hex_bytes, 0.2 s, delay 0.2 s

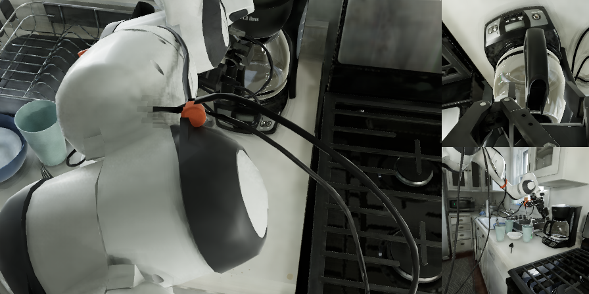R 1 697 793, 25 88 41, -87 2 50, 58. Camera 906, -1 77 64, 100 2 0

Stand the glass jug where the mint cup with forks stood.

8088028F97FD7F880B591
